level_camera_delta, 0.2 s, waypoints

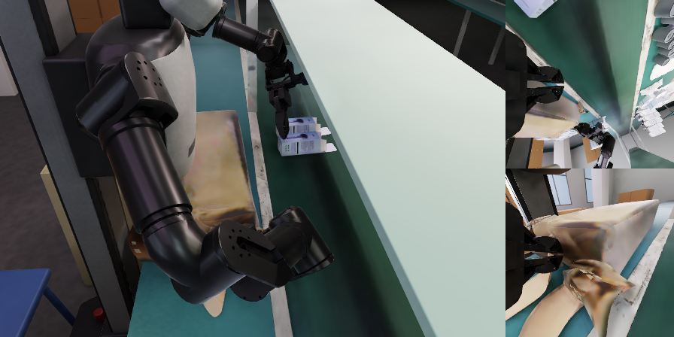R -98 755 719, -59 54 59, 35 84 -42, 3. L 105 669 1121, 6 62 -78, -44 -69 -58, 3. Camera 818, 0 58 81, 100 0 0

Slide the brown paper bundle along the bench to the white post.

R489487526507498502501 L500500500500500500501
